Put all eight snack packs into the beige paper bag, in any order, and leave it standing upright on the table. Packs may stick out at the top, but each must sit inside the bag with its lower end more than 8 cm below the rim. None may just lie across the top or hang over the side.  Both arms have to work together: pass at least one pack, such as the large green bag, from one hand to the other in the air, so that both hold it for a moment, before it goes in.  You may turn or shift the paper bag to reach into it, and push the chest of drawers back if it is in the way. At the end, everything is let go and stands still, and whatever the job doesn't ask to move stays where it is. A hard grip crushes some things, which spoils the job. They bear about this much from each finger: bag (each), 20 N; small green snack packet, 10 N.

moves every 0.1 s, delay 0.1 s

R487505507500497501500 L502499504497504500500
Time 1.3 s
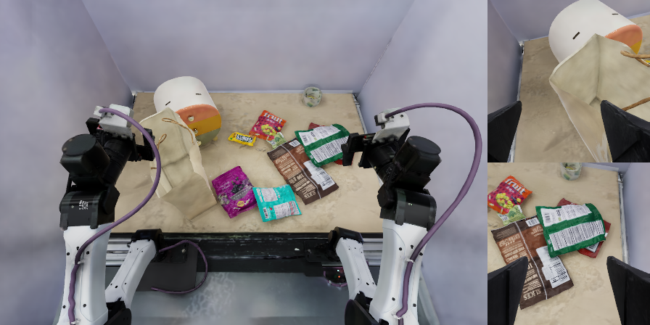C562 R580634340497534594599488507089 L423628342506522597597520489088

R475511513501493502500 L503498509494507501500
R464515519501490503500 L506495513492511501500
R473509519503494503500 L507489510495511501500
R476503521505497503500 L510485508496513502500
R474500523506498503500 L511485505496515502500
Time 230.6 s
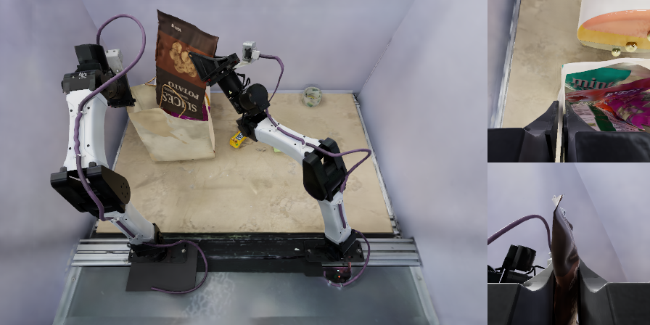C562 R464594386444436553530544585015 L402644386490572568599498517004

R495529512496501498500
R494530512496501498500
R494529512496501498500
R495523510497501498500
R498512506
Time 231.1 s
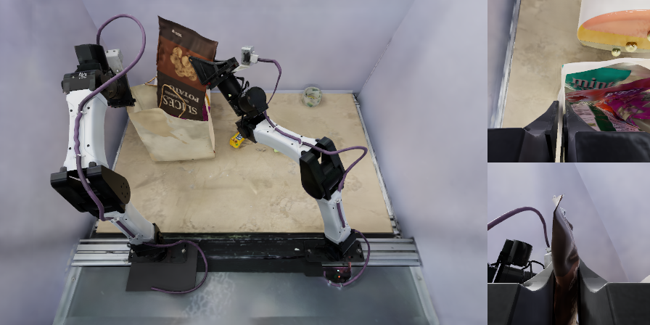C562 R462602389442439554530546584015 L402644386490572568599498517004

R502499501
R503494500
R503494500
R503494500
R503494499
R502495499
R502494499
R502495499
R502495499
R502495499
R502495499
R502495499
R502495499
R501496499
R502495499
R501496499
R501498500500498502500
R501501501499496503500
R500504502499494504500
R499506503499493504500
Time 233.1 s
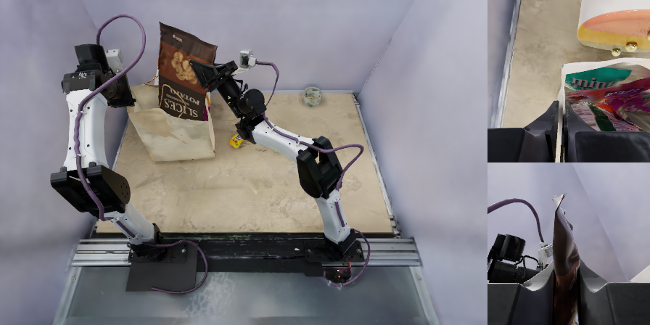C562 R463602390443438554530546584015 L402644386490572568599498517004

R497510503499491504500
R492515503498489503500
R488519502498488503500
R487521502497488502500
R487521501497488502500
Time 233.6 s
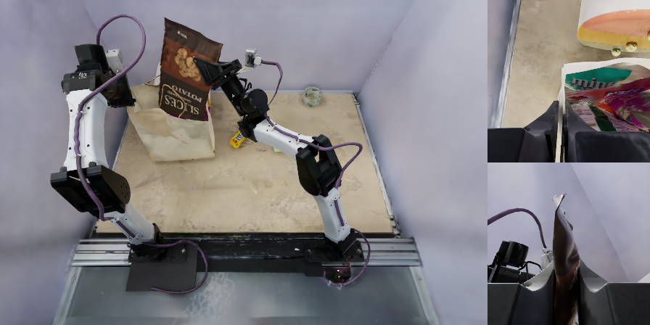C562 R465603391445435552525547584015 L402644386490572568599498516004

R488519501498489502500
R488518501498489503500
R489517501498489502500
R489519501498489502500
R488519501499490502500
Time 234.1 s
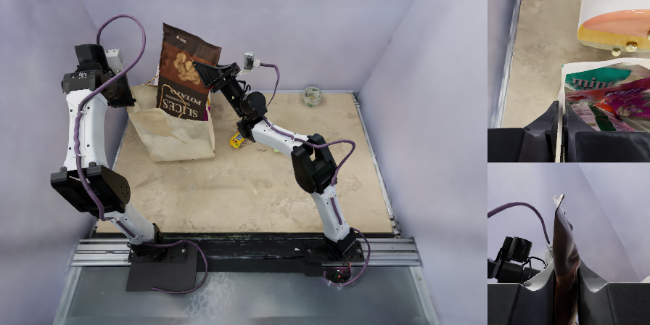C562 R463606392443434549517549586015 L402644386490573568599498516004

R488520501499490502500
R488520501499490501500
R488521501498491501500
R489521501498491501500
R489522501498491501500
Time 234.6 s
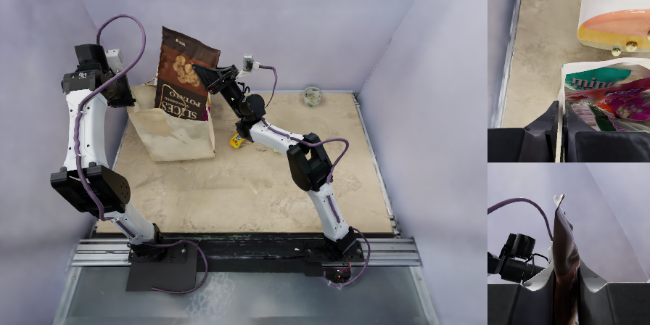C562 R462608392443432546512548587015 L402644386490573568599498516004

R489522501498491501500
R488523502498492501500
R488524502498492501500
R488525502498493500500
R488525501498493500500
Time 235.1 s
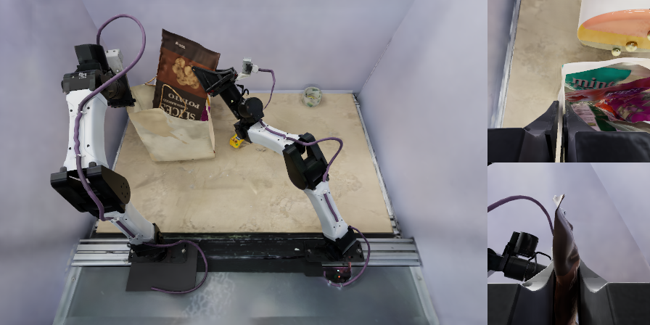C562 R462610392444429543507548588015 L402644386490573568599498516004

R488523501497494499500
R488523502497494498500
R487523503496494497500
R487522503496494497500
R487522503496494497500
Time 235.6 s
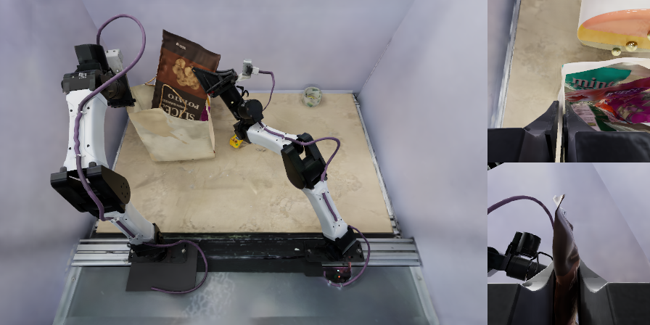C562 R462611392445428541505547588015 L402644386490573568599498516004

R488521503496495497500
R491517502497497497500
R500500500500500500500
R500500500500500500500
R501498500
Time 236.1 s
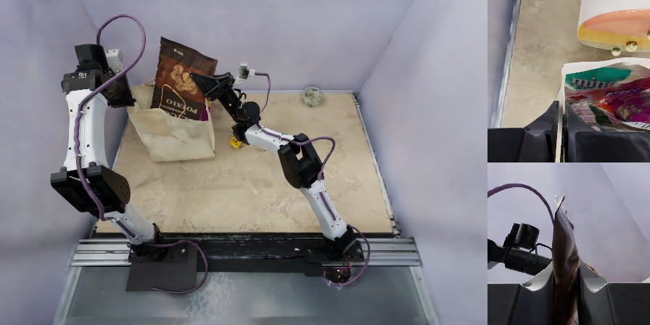C562 R459615392442429541502549587015 L402644386490573568599498516004

R502498500
R502498501
R502497501
R502497501
R502497501
R502497501
R502497501500501501514
R502497501500501501512
R502497501500501501509
R502497501
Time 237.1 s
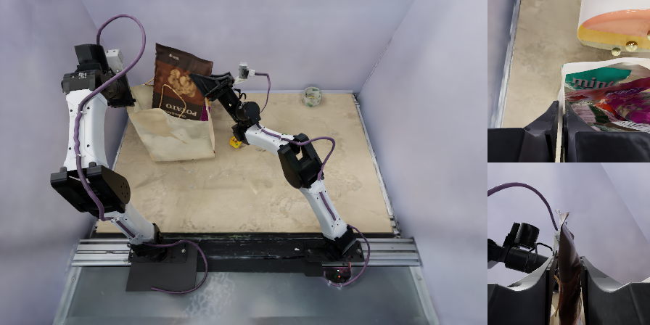C562 R459615392442430541502549587027 L402644386490573568599498516004

R502497500
R501497500
R500500500
hold
hold
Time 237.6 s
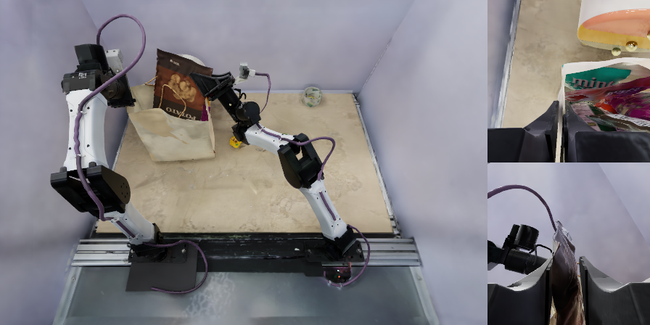C562 R459615392443429541502549587027 L402644386490573568599498516004

hold
R499502500
R499502500
R499502500
R499502500
R499502500
R514500502499499499540
